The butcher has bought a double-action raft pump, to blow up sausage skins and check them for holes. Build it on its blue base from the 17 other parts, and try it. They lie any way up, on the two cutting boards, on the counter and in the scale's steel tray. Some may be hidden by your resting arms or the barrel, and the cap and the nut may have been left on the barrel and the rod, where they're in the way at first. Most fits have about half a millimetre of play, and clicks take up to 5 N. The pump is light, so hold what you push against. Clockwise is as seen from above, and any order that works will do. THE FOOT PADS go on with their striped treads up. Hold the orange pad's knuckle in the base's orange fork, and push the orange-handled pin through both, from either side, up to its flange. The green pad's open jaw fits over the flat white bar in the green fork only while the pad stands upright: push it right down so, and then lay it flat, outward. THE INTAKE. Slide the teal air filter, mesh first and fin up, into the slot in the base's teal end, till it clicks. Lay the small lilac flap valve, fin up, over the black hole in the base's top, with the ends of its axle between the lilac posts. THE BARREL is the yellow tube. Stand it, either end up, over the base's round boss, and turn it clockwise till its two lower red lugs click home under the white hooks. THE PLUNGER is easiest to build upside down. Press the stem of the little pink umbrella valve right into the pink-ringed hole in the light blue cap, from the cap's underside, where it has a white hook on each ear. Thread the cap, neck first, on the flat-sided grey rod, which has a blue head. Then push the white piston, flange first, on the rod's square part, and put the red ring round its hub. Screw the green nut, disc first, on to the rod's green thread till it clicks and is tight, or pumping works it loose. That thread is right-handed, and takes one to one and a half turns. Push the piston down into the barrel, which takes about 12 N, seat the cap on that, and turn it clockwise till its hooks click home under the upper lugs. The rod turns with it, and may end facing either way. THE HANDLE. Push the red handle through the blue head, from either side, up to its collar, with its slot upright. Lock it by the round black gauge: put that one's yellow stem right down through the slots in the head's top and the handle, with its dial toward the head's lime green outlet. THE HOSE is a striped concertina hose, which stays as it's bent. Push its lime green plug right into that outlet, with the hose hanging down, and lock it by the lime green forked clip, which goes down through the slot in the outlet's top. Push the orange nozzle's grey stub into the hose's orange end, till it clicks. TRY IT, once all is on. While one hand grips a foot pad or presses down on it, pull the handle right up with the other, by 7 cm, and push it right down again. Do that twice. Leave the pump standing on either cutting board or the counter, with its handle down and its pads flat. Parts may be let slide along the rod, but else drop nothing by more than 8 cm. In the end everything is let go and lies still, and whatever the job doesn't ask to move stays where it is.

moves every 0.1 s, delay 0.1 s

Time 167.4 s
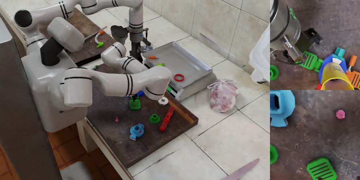C542 R494722490513595528409500541061e519648428 L503694510501600497456503590062e455623527

L499502506
L499501506
L499501506
L499501505
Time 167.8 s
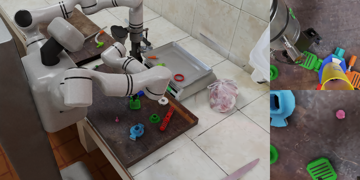C542 R494722490513595528409500541061e519648428 L503695510501600498456503590062e455623528

L499501505
L499501505
L499501505
L499501505
L499501505
L499501505
L499501505
L499501505
R502490497502503502500 L499499507496506498500
R505480494504505505500 L499497509491512495500
R508488491506508509500 L500497506491514496500
R509501489508511512500 L502496498493517497500
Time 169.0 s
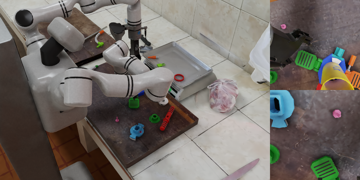C542 R495717489509594532411494545061e520647422 L503695514503600493468508594062e453624533

R510508489509511514500 L504496490494519498500
R513508492511510515500 L504497489496519499500
R518508497512509515500 L504499489498516499500
R521508500513508514500 L503500488498514499500
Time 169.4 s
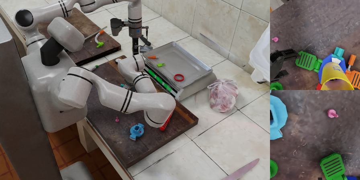C542 R498719487496589546419470551061e518653400 L503694514502599488494512599062e452624533

R522507505514507514500 L503499491498508499500
R521507507514506514500 L503498492498502500500
R517506511514506515500 L502498492
R511506514513506517500 L502498492
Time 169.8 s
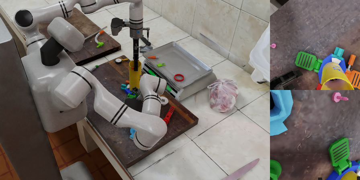C542 R506721489486578561428449547061e510659386 L503695514500599488502512599062e453624531

R506504510503520525500 L502498493
R502502504493532533500e493511501 L502498493
R499499501491532534500e495507500 L502498494
R499500500490532534500 L501499496
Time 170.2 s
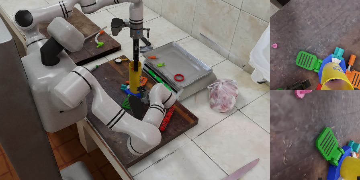C542 R509722492479568570474427563061e506665385 L503695513500599488503512599062e454624531

R500501500490533534500 L501499497
R501501500490532533500
R500500500490532533500
R501500500489532533500
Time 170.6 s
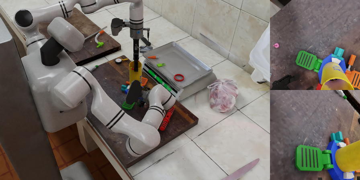C542 R508722492479567571535438570061e505666384 L504695512500599487503513599062e454624531

R501500500489532533500
R501500500490532533500e497504500
R499502508498519524500e491515505
R496505514506507515500
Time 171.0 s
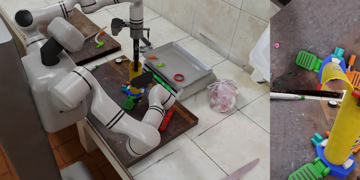C542 R509722493478567571589482543061e505666384 L504694512500599487503513599062e454624531

R496506514507504511500
R496504512505503509500
R496503510504502508500
R497502508503501506500
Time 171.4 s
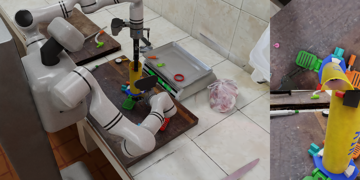C542 R507724497473557577592493537061e501673388 L504694512500599487503513599062e454624531

R497502507502501505500
R497501508503502505500
R498501508503502505500
R498502507502502505500
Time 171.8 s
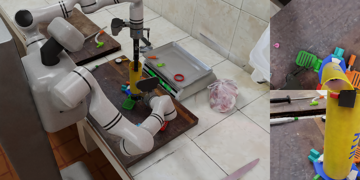C542 R506725500471552580593498536061e500675390 L504694512500599487503513599062e454624530

R499501504501501503500
hold
hold
hold
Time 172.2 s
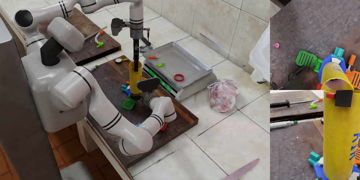C542 R506725501470550581594500535061e499676392 L504694512500599487503513599062e454624530

hold
R499490507501499500500 L500501500
R498480513501498500500
R498483510
R498487510500498498500 L500501501
R498489511 L500502501
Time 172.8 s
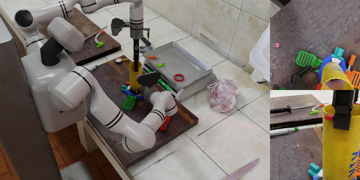C542 R505720505468549581593501536061e502675393 L504695512500599487503513599062e454624530

R498489511
R497498508
R496504508
R496504508
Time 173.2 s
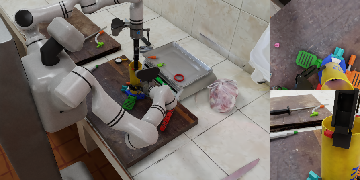C542 R504717509468550581593500537061e504674396 L504695512500599486503514599062e454624531

R498503506
R498503505
R498504505
R498505506
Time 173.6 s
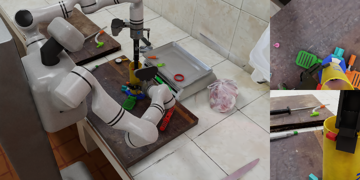C542 R503718512468550580593499537061e504675398 L504695512500599486503514599062e454624531

R499503504
R499501501500499500482
R500501500500499500482
R500500500500500500486
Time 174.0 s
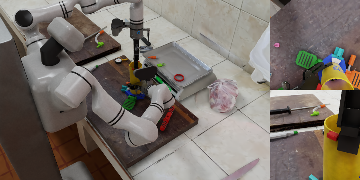C542 R503719513467550580593499538058e504675399 L504695512501599486503514599062e454624531

R499500500500500500486
R499500500500500500487
L499501500499499500500
L499502500498498499500
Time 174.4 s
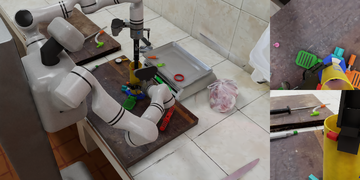C542 R503719513468550580593499538058e504675399 L504695512501599486503514599062e453624531

L500501500496496499500
L500501499494495500500
L500501499494494500500
L501500500495494499500
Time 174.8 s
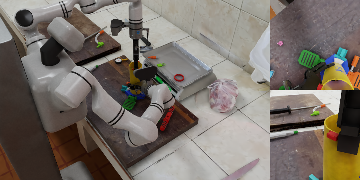C542 R503719513467550580593499538058e504675399 L504696511502598481499519598062e452626534

L501500500495494499500
L501499500494495500500
L501499500494495500500
L501499499495494500500
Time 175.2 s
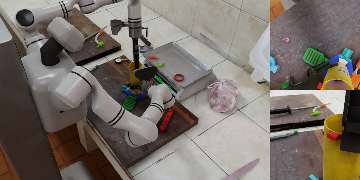C542 R502719513468550580593499538058e504675399 L504696511503597476493525597062e451627537

L501500499496495500500
L501500498498497500500
L501500498
L501500498
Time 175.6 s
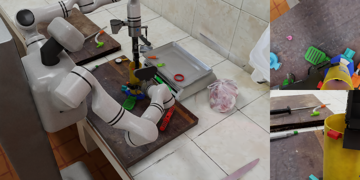C542 R502719513467550580593500538058e504675399 L504695512504596473489528595062e450628539

L501500498
L501500498
L501500498
L501500498
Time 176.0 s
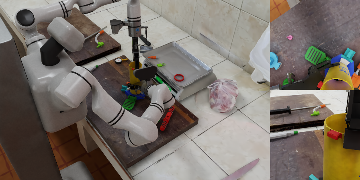C542 R502719513467550580593500538058e504675399 L504695512505596473489528595062e450628539

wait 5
L500500498502496501500
L500500498506491502500
L500499499508490503500
L500499501509490503500
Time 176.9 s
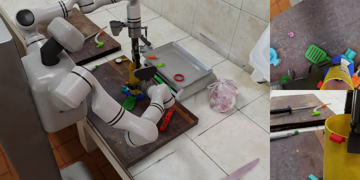C542 R502719513467550580592500538058e504675399 L504696511505597476481525595062e450628538

L500499502508490502500
L499498501507490502500
L499498501506489502500
L499498500506489502500
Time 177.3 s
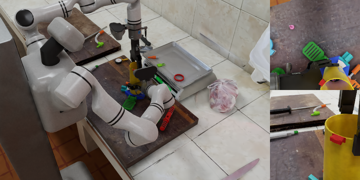C542 R502719513467550580592499538058e504675399 L504695511504599487462514591062e452626535

L499499501504494501500
hold
L500500502
L500500502
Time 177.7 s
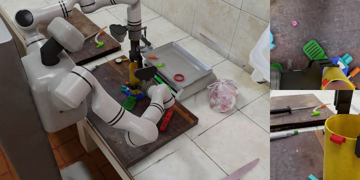C542 R502719513467550580592499538058e504675399 L503695511504599490454510588062e453625533

L500500502
hold
hold
hold
R500500500500500500514
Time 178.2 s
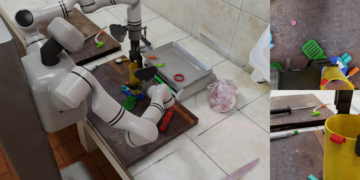C542 R502719513467550580592499538058e504675399 L503695511504600491455510589062e453625533

R500500500500500500505
hold
hold
hold
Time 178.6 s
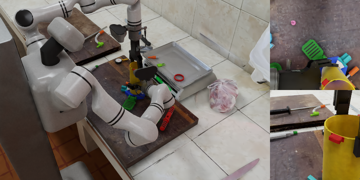C542 R503719513468550580593499538061e504675399 L503695511504600491455509589062e453624533

hold
R505495486499499500500 L497485501
R510489474497498500500 L494470502500500499500
R512490476 L497471501
R510494475495496500500 L485487506499500497500
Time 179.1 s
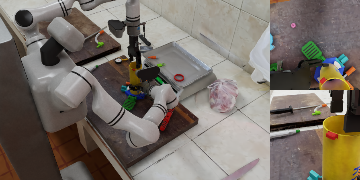C542 R505717507466551579592501539061e506672396 L502688512504600492455509589062e451622535

R510496468492494501500 L472498510498500497500
R516494465490494501500 L464502517497500498500
R513497467490493499500 L467507517497497500500
R512498470491492496500 L469513518497496502500
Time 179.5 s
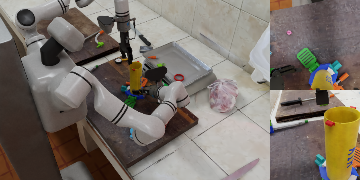C542 R508715495459559570588507546061e510665394 L491687515507599489455513588062e444624546

R511500471492492495500 L470515517497496503500
R508500482495495497500 L480509511498497502500
R506501484495495496484 L481510511498497503476
R505503481495493494484 L477514513497496504476e480505516
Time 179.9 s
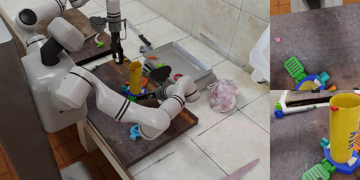C542 R511715485456567560584508553058e514659394 L481692521504599487451514586058e436629555

R508504478494492492490e504492500 L471518517497494506484e476506518
R506503485496495495500 L482511512498496504500
R504502488497495494500 L482512511498496504500
R505504484495493492500 L477516513497495505500
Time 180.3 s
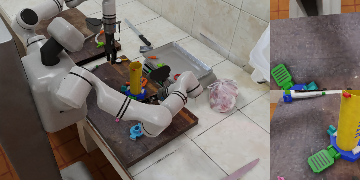C542 R513716478457574551580505560046e516656395 L473698526499599483445513583038e429632560

R505505481495492491500 L471519517497494507500
R504503488497495495500 L481512511498496504500
R503504487496494495500 L481513511498497505500
R504505483495493493500 L477516513497496506500
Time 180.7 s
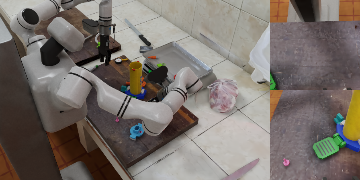C542 R514718473459580543574502567046e516653394 L464704531492598480440511579038e423636563

R504505480495492492500 L472520517497494508500
R503503487497494495500 L482513512498496505500
R502504485497494495500 L483513512498497506500e490501504
R502506481496492493500 L479517515496497507500e491502503
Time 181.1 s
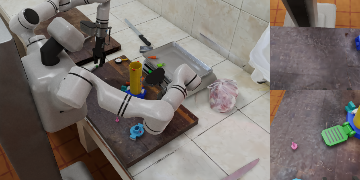C542 R515719467463586535568499574046e517650393 L455710536485596477436508576038e418639565

R502507476494491492500 L475520519496495508500
R502504485496495495500 L484513511497496506500
R501505483497494495500 L485514511496497507500
R501508478496493494500 L483517513495498508500
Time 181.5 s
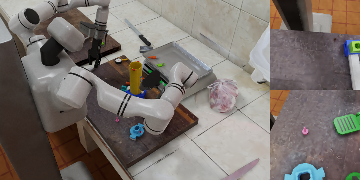C542 R515721460467591526560498580046e517648391 L448716542477593472433506574038e416641566

R500508477495493494500 L481518515495497509500
R500506481496494495500 L486515511495498507500
R500505483497495496500 L489512509497498506500
R500505485497496496500 L492509506498498505500
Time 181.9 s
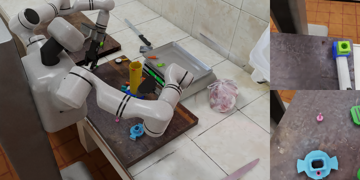C542 R515724452472594519552499585046e516647389 L441723548467588465431503573038e419644564

R500504487498496497500 L494507505498499504500
R500503490498496498500e497503496 L495506504498499503500
R501503491498498498500e498504497 L496505503498499503500
R499503494499498498500 L496504503
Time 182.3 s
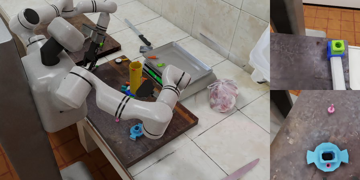C542 R515726447474595515548500588046e516647387 L439726550463585463431502572038e422646562

R499503493499498498500 L497504503499499502500e508498497
R500502493499497498500 L496505504499499502500e510498496
R501502493499498499500 L499504503499499501500
R500501495 L500502501
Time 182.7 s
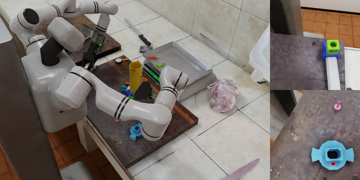C542 R515727445476596513545500589046e515647386 L436728552460583461430500572038e425645561

R500501497
hold
hold
hold
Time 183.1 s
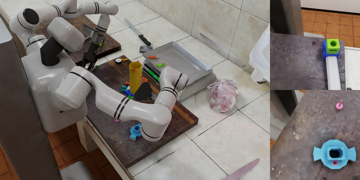C542 R515727444476596512545500589046e515647385 L436728552460583461430501572038e426646560

R490497504
R480494509
R484495508
R486499508
R485501508
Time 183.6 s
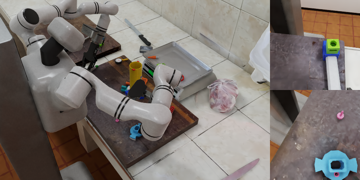C542 R509725447476596512546500589046e515647386 L436728552461583461430501571038e426646560

R485501508
R492505505
R496508503
R497508502
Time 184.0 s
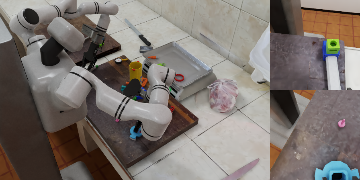C542 R505727449476596512545500589046e515649387 L436728552461583461430501571038e426646560

R497507502
R497507502
R497507502
R498507501
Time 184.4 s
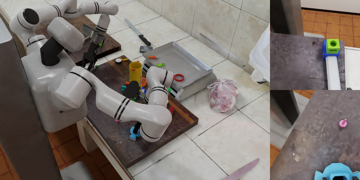C542 R504730449476596512545500589046e515651387 L436728552461583461430501571038e426646560

R498504501
R499501501500500499472
R500500501500500499472
R500500501500500500482
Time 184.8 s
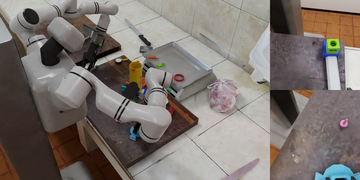C542 R503731450477597512545500589034e514652387 L436728552460583461430501571038e426646560

R500500501500500500487
R500500500500500500487
R500500500500500500487
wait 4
R499485501
R498469502
R492478510501498500490
